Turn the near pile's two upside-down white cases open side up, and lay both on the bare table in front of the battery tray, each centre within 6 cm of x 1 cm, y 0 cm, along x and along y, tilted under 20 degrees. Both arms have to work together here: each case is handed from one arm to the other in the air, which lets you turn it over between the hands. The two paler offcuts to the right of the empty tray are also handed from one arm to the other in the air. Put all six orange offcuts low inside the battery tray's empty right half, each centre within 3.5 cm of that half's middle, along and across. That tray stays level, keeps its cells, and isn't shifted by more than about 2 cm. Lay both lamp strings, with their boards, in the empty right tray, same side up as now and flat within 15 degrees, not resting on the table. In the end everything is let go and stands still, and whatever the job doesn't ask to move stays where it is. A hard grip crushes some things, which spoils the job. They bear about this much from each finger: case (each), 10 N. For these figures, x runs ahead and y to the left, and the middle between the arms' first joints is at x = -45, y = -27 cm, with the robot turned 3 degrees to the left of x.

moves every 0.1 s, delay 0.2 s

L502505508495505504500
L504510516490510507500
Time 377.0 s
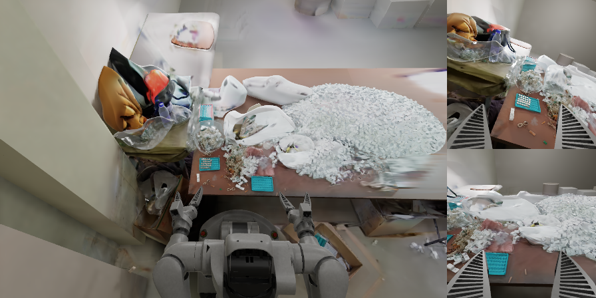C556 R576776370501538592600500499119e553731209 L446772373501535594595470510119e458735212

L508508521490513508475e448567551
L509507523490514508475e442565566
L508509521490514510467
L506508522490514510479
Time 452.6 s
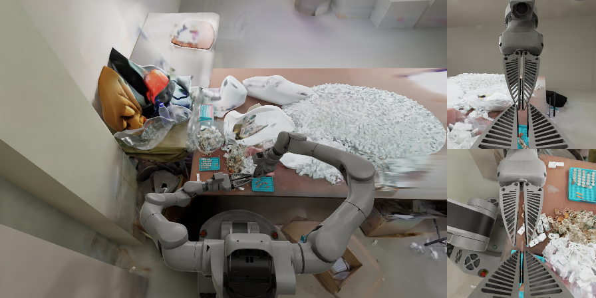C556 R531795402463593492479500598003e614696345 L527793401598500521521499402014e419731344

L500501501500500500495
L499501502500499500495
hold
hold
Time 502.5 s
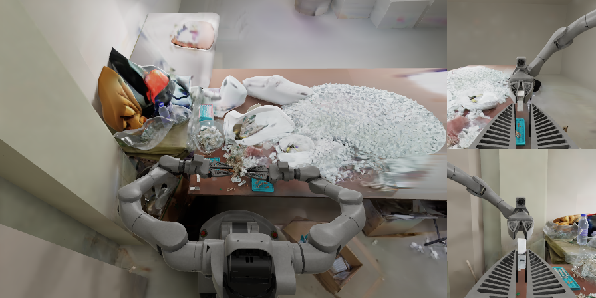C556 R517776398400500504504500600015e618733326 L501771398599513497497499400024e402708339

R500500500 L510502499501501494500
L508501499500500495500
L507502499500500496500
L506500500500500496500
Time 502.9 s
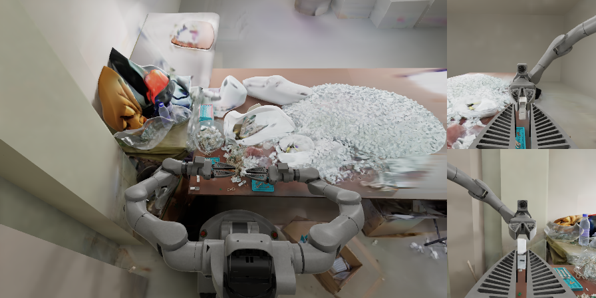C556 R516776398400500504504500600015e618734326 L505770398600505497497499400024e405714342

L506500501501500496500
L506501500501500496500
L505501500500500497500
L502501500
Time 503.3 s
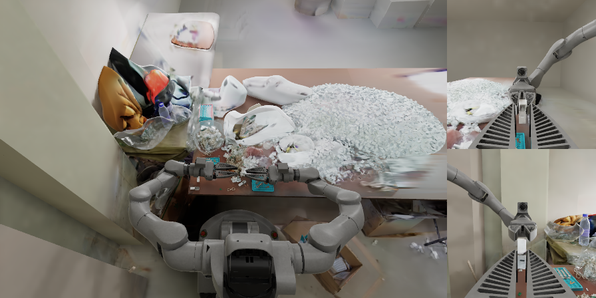C556 R516776398400500504504500600015e618734326 L507770398600500497497500400024e408717342

hold
hold
hold
L505499501
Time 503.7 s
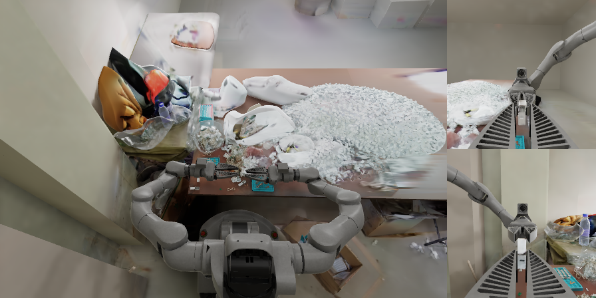C556 R516776398400500504504500600015e618734326 L507770398600499497497499400024e409718343

L509499500
L511499498
L509500498
L505500498
L505501498
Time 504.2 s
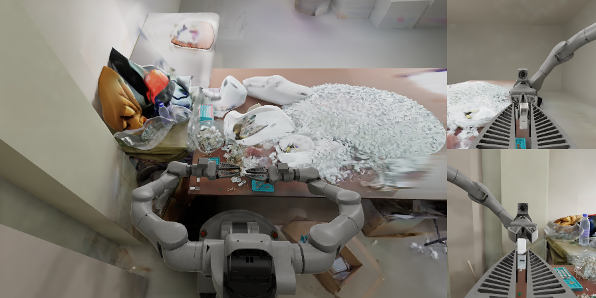C556 R516776398400500504504500600015e618734326 L510770399600498498498499400024e409718343

L506502498
L507502498
L507501497
L505501497
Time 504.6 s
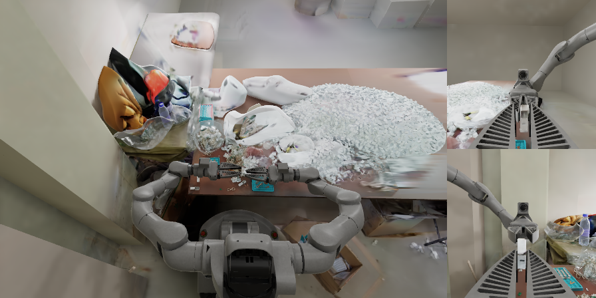C556 R516776398400500504504500600015e618734326 L512770399600498498498499400024e409718343

L503501498
L502502498
L501502498
hold
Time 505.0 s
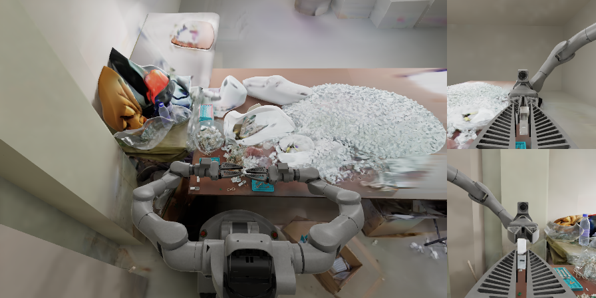C556 R516776398400500504504500600015e618734326 L513769398600498497497500400024e410718344

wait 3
L500501499
hold
hold
L500500499500500500490
L500500499500500500490
hold
hold
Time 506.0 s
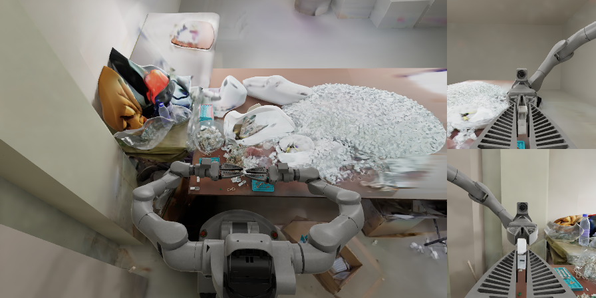C556 R516776398400500504504500600015e618734326 L514770398600499497497500400015e410718344

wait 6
R500500500500500500510
R500500500500500500510
R500500500500500500507
hold
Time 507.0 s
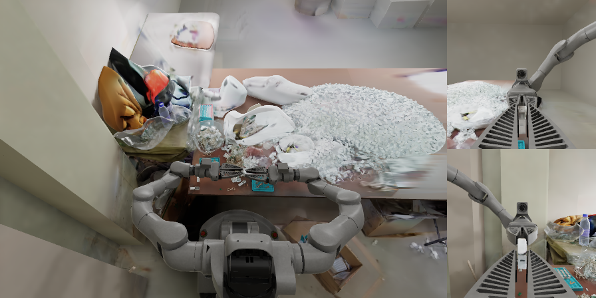C556 R516776398400500504504500600022e618734326 L513770398600499497497500400015e409718344

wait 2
R509501499500500498500 L493500500
R518501499500500496500 L486500500
R527502499499501493500 L481503503502500508500
R532504498498503491500 L479506504503500516500
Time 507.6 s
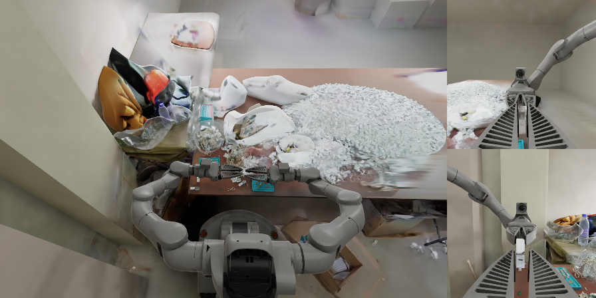C556 R520776398400501504504499600023e620732324 L511770397600499496496500400015e408716343

R537504501498506490500 L479504505504500518500
R539503501498507490500 L480503506504500518500
R528502501499505494500 L487502504503500512500
R528502502499505494500e512490481 L488502504503500512500
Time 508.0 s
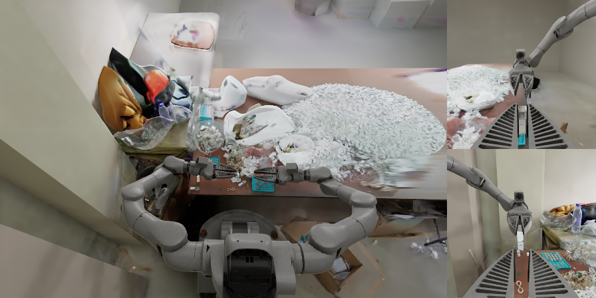C556 R533778397401514510510501599023e627725318 L504775397597524495494503400015e402706340

R532506499498506492500 L486510501502501516500
R527504500498505494500 L489503504502501512500
R527503500498505493500 L489503504503500512500
R533506498498506491500 L486510502503501516500
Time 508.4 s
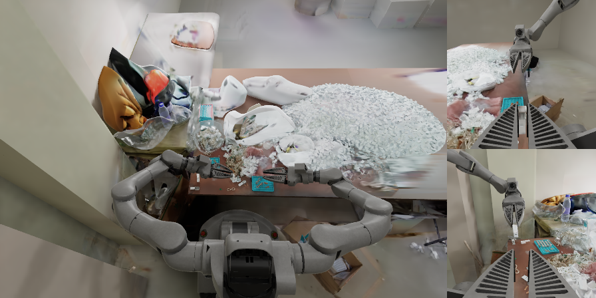C556 R544779398404523517518502598023e633719309 L498778398590543495492506400015e398695337

R527503500499505494500 L489504503502500511500
R528503500499505494500 L490505504503500512500e495489492
R533506498498506491500 L486512501503501517500
R527504500498505493500 L490506501502500512500
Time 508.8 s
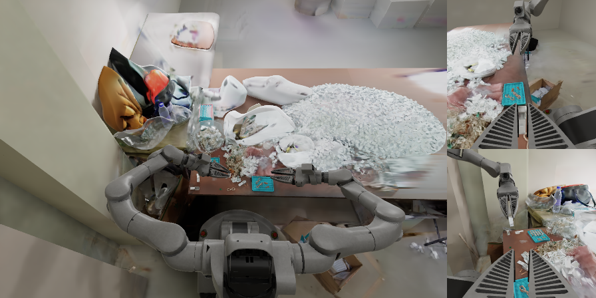C556 R556780397408533523524501597023e636715302 L493783398580560496489508401015e396689334

R527503500498505494500 L490506502502500512500
R532505499498506492500 L486512501502501516500
R526496506501505494500 L491506502502501512500
R530486514503506492500e501476493 L491506502503501512500
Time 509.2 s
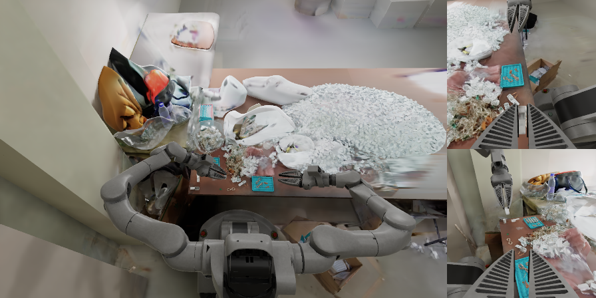C556 R566786393413542526531505595023e637710296 L489786398567574497487509401015e395685333

R536484516504506491500 L487512501503501516500
R529484516504505492500 L492507501502500512500
R517484516504503495500 L491507502503501513500
R505483516504501499500 L486513502503501517500
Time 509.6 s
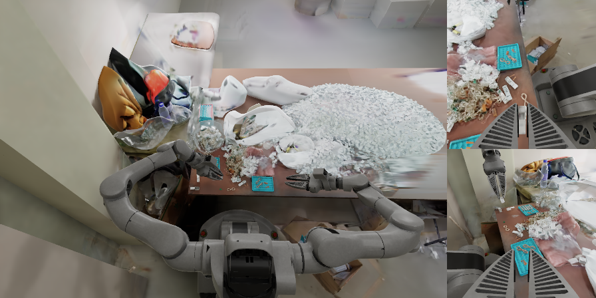C556 R576787393419550530537503593023e637704294 L485790398554584499484509402015e397681335

R501496505 L486513501503501520500
L486513501504502520500
L487513501504502520500e520494519
L486514501504502520500e525497522
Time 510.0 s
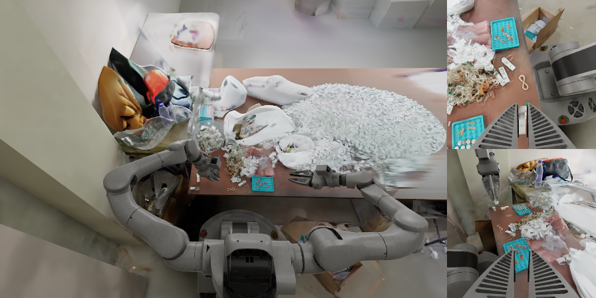C556 R577783396419549533537500593023e637702293 L478796399527596504479510403015e404676341

L487517498503502520500
L486517497503502521500
L487515500504502521500
L488515501504502520500
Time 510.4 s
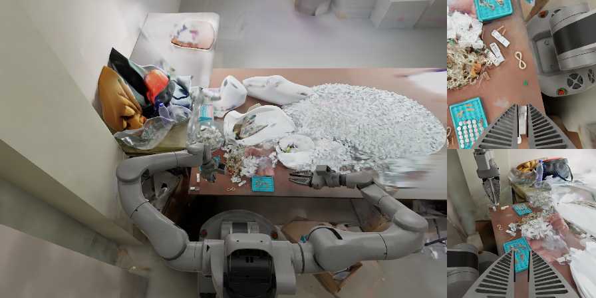C556 R577783396419549533537500593023e637702293 L471803399499600509475508404015e417675350

L488516501503502520500
L488517500503501521500
L489517499503501521500
L490517499504502520500
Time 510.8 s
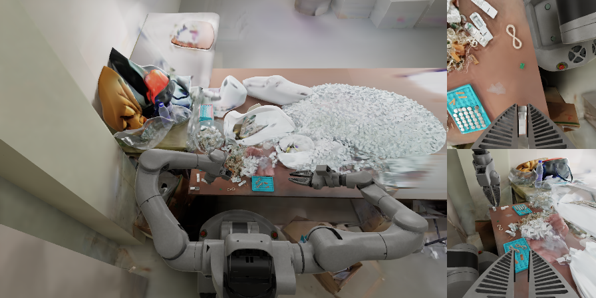C556 R577783397419549533537500593023e637702293 L466808400474596513472506404015e434676357

L491518499504502520500
L493517498503502519500
L498511499502501512500
L502510499501501506500
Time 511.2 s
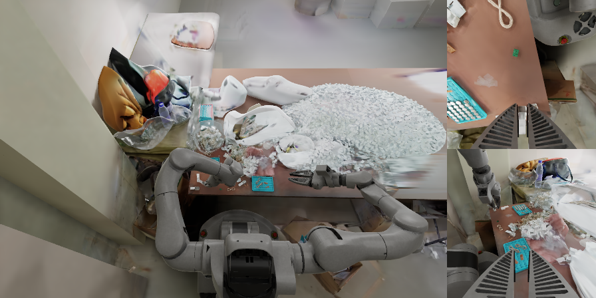C556 R577783397419549533537500593023e637702293 L460815400449584519469502405015e456682362

L499510499501500504500e520508498
L498510498500500503500e517507497
L500508499
L500507497499500501500
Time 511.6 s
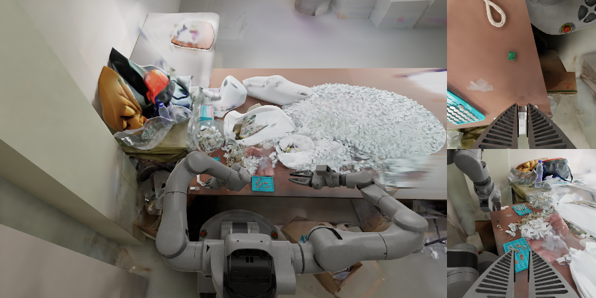C556 R577783397419549533537500593023e637702293 L460818401443580521468502405015e467687361

L500507496
L501507496
L500508496
L500508497e508502498
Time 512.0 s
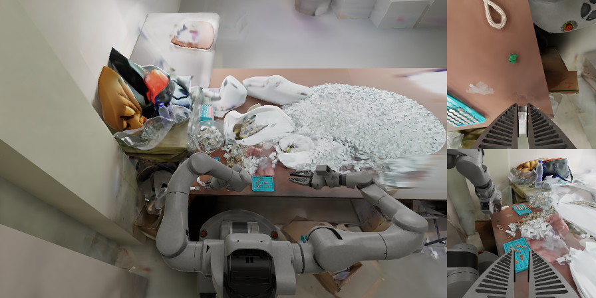C556 R577783397419549533537500593023e637702293 L460820401443579521467501406015e469689361

L500506497e509500498
L502501500
hold
hold
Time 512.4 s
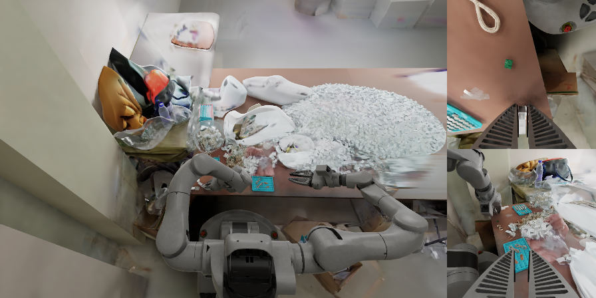C556 R577783397419549533537500593023e637702293 L460822400443579521467501406015e471690360

L500501498
L500501498
hold
hold
hold
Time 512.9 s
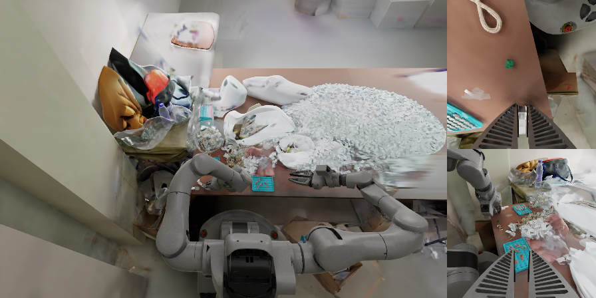C556 R577783397419549533537500593023e637702293 L460822400443579520467501405015e471689360

hold
L500500499500500500511
L500500500500500500511
L500500499500500500506
hold
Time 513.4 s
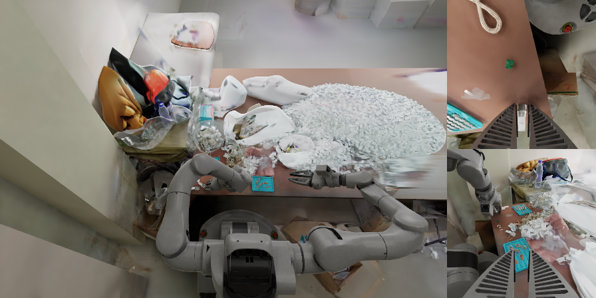C556 R577783397419549533537500593023e637702293 L460822400443579520467501405024e471689360

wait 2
L504494499
L508487497
L509475498
L506466500
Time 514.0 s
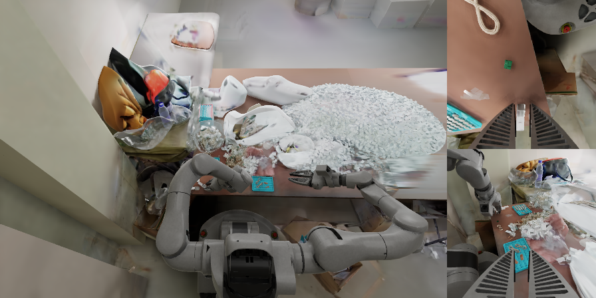C556 R577783397419549533537500593023e637702293 L461821399443579520468500405024e472687360

L503476503
L501490503e505490497
L500498500e505496498
L501498504
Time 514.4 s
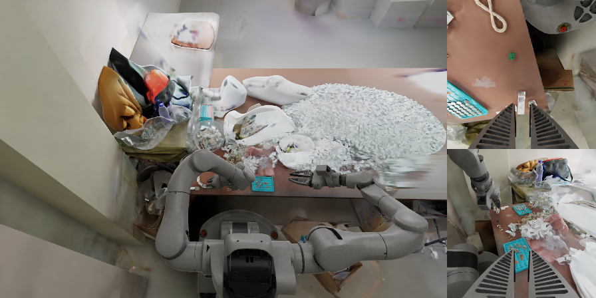C556 R577783397419549533537500593023e637702293 L463813398442579519468500405024e472681359

L501499503
L500499502
L500499502
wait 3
L515496503497506497500
L530493505494513493500
L522493505495509495500
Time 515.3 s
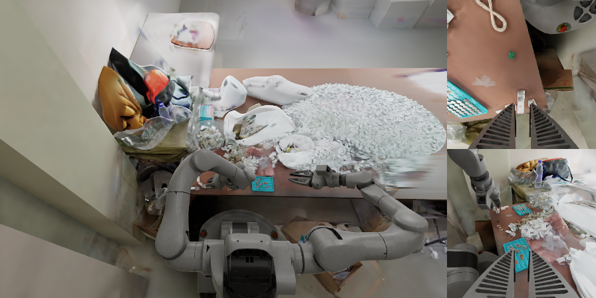C556 R577783397419549533537500593023e637702293 L466812399446582521462499407024e472678359

L523494505495509495486
L531495506494513493486
L522496504496509495494
L523497504495509495500e499488497
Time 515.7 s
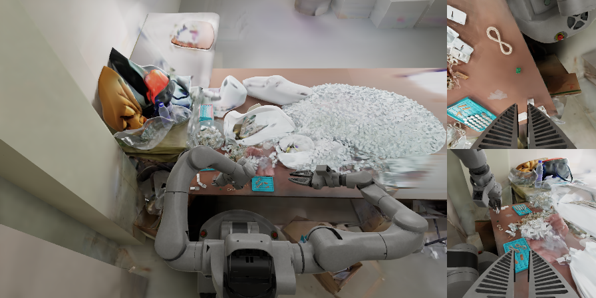C556 R577783397419549533537500593023e637702293 L476810401456587522449495414008e471672357

L533498504492513493500e497487497
L522497504495509495500
L522498505496509495500
L532499506494513493500
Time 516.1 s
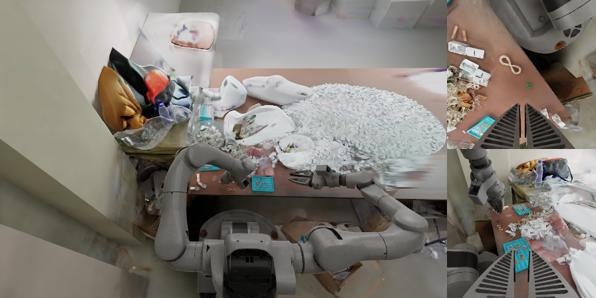C556 R577783397419549533537500593023e637702293 L486810402465592520437493423008e469668357

L523499504495509495500
L523500504495509495500
L532502506493513493500
L523502503495509494500
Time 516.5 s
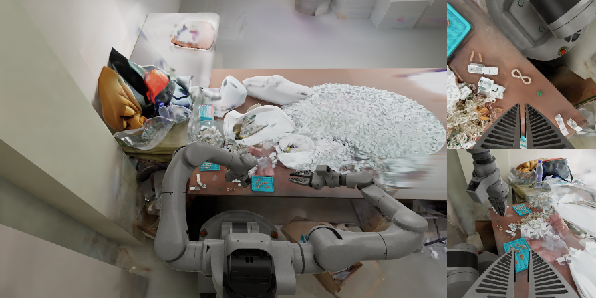C556 R577783397419549533537500593023e637702293 L497809404476596517425493434008e468667357

L522504501494509495500
L532506503493513493500
L523505502495509495500
L519507500495508495500
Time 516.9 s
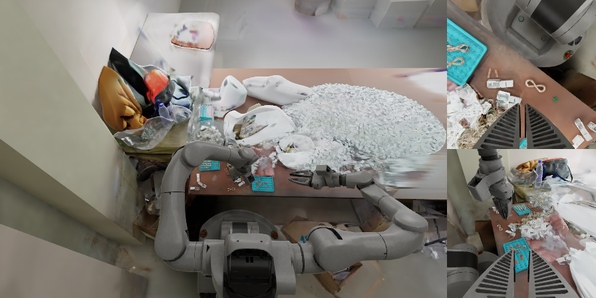C556 R577783397419549533537500593023e637702293 L506810406485598513416494446008e467669358

L523508502494509495500
L523509501494509495500
L514507499497506497500
L510507498497505498500
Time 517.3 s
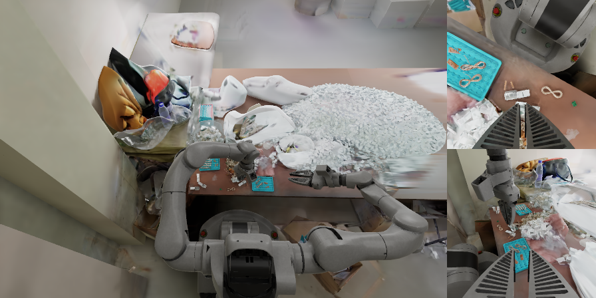C556 R577783397419549533537500593023e637702293 L515813407493600506410497457008e468675359

L511507500497505497500
L511508500497505497500
L510507499498504498500
L508505499498503498500
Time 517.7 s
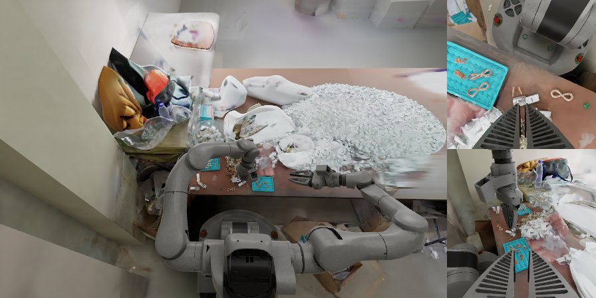C556 R577783397419549533537500593023e637702293 L518815407496600504407498462008e469678360

L507505499498503498500
L506505499498503499500
L506504498498502499500
L506504499499502499500
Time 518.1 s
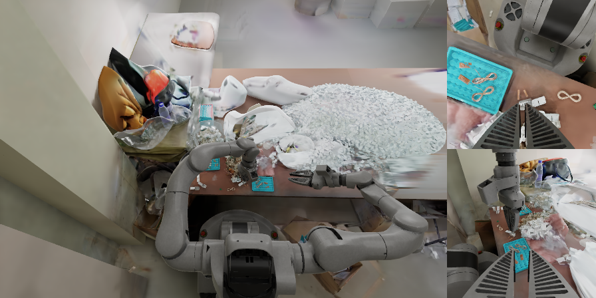C556 R577783397419549533537500593023e637702293 L520816408499600501406499466008e470682360

L504504499
L503502498
L502501499
L502501499
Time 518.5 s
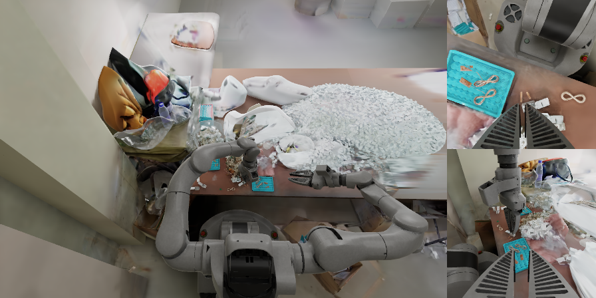C556 R577783397419549533537500593023e637702293 L521817407499600501405500468008e472683360

L502501499
L502501499
hold
hold
hold
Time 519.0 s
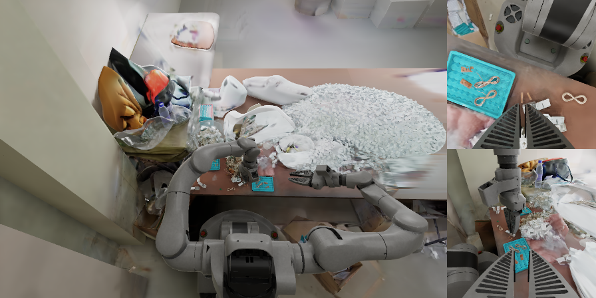C556 R577783397419549533537500593023e637702293 L522817407500600500405500468008e472684360

L502505496500501500500
L503510494500502500500
L503512492
L501510493
L500507495499501500500
L499507498
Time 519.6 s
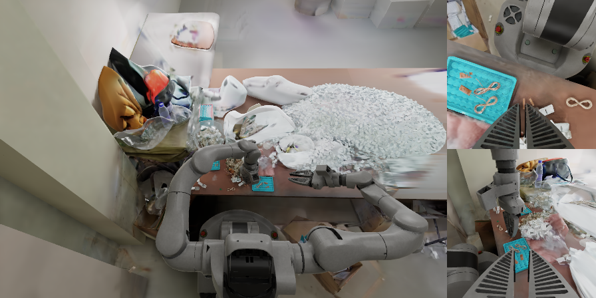C556 R577783397419549533537500593023e637702293 L524821405500600500405500470008e472685360

L498507499
L498507499
L498507500
L499506500
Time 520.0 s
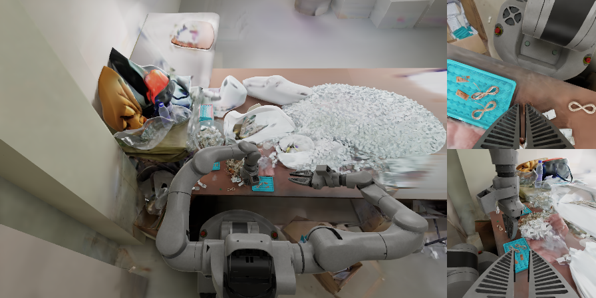C556 R577783397419549533537500593023e637702293 L524823404500600500404500470008e473687360

L499506499
L498504499
L498502500
L498502500
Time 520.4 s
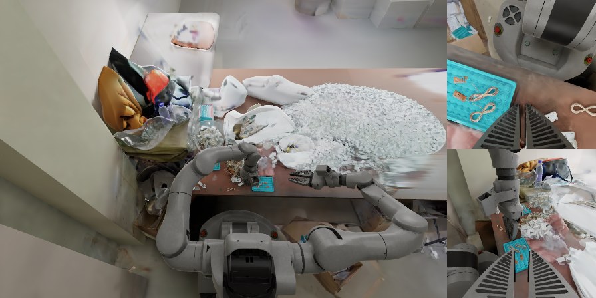C556 R577783397419549533537500593023e637702293 L524824404500600500404500470008e473688360

L498502500
L498502499
L498502499
L498502499
L498502499
L498502499
L498502499
L498502499
L498502499
L498502499
L498502499
L498502499
L498502499
L498502499
L498502499
L498503499
L498503499
L498503499
L498503499
L498503499
L498503499
L498503499
L498503499
L498503499
L498503499
L498503499500500500495
L498503499500500500495
L498502499
L498501501
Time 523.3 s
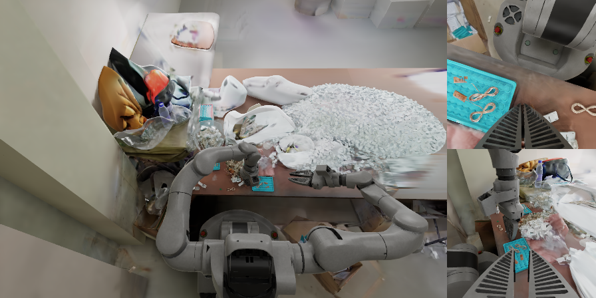C556 R577783397419549533537500593023e637702293 L524824404501600500404500471000e473688360

L498500501
L498501500
L498501500
L498501500
L498500500
L498500500
L498501500
L498501500
L498501500
L498500501
L498499501
L498499500500499501509
L498500500500499501509
L499500500500500500509
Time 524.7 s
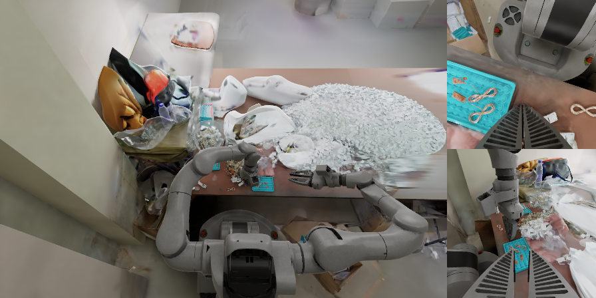C556 R577783397419549533537500593023e637702293 L524824404501600500404500471000e473688360

hold
hold
hold
hold
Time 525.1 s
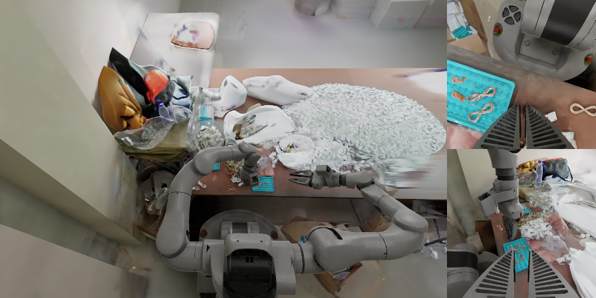C556 R577783397419549533537500593023e637702293 L523824404500600500404500471007e473688360

L499497500
L499495500
L500496500
L501498499
L502499499
L502499499
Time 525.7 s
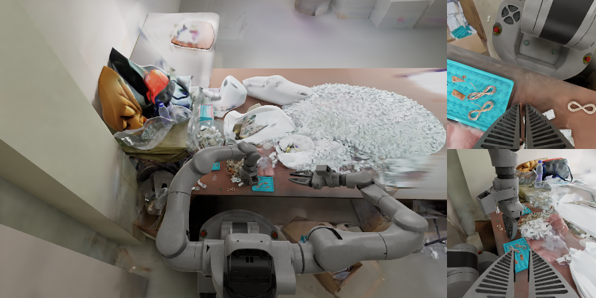C556 R577783397419549533537500593023e637702293 L523823404500600500404500471008e472687360

L501499500
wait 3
L503499500
L504500500501499500500
L503502499
L502503500
L501503501
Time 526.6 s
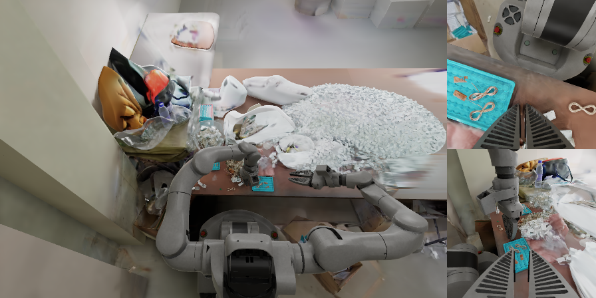C556 R577783397419549533538500593023e637702293 L524823404500600500405500470008e473687360

L500504501
L500504499
L500503499
L499503500
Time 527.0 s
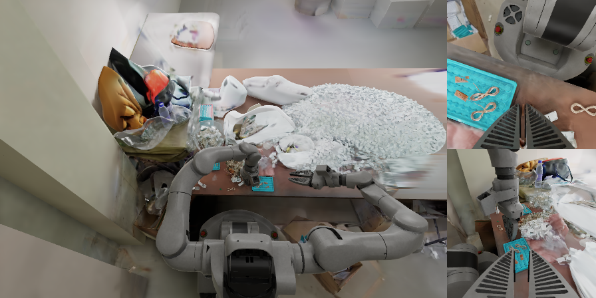C556 R577783397419549533538500593023e637702293 L524824404500600501405501470008e473687360

L499503500
L499503500
L499502500
hold
hold
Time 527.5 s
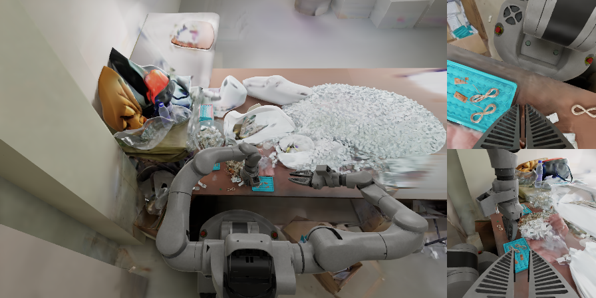C556 R577783397419549533538500593023e637702293 L524824404501600500405501470008e473687360

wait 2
L499501500
L498501501
L498501501
L498501501
L498501501
L498501501
L498501501
L498501501
L498501501
L498501501
L498501501
L498501501
L498501501
L498501501
L498501500
L498501501
L498501501
L498501500
L498501501
L498501501
L498501501
L498501501
L498501500
L498501501
L498501501
L498501500
L498501501
L498501501
L498501501
L498501501
L498501501
L498501501
L498501501
L498501501
L498501501
L498501501
L498501501
L498501501
L498501501
L498501501
L498501501
L498501501
L498501501
L498501501
L498501501
L498501501
L498501501
L498501501
L498501501
L498501501500500501495
L498501501500500501495
hold
L499500501
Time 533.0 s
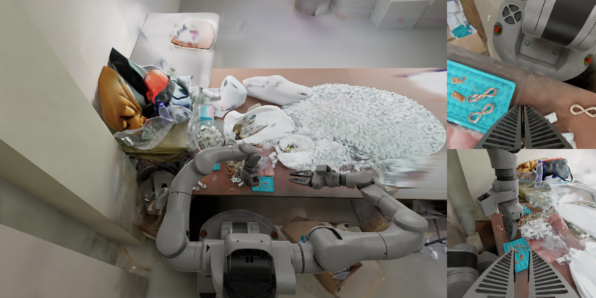C556 R577783397419549533538500593023e637702293 L524825404500600500405500470002e473688360

hold
L500500501500500500509
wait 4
L499494500
L498489500
L484481499501494499500
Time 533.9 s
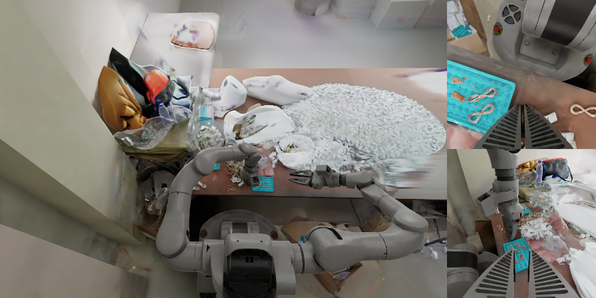C556 R577783397419549533538500593023e637702293 L523824404499600500405500470002e471685360

L471475497502488498500
L463476502502486499500
L464479506502487499500
L474485506502491499500
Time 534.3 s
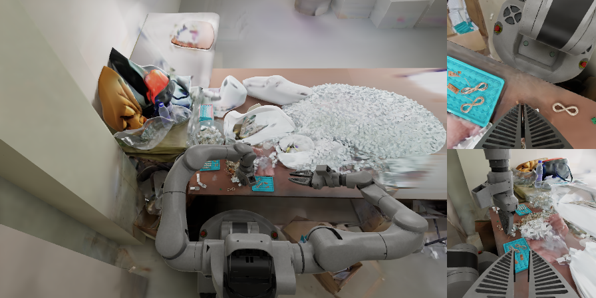C556 R577783397419549533538500593023e637702293 L514818403500600502409501459002e463678360

L475487508501491499500
L471488510501489499500e469493498
L474491509501490499500e472495498
L474493511501490499500
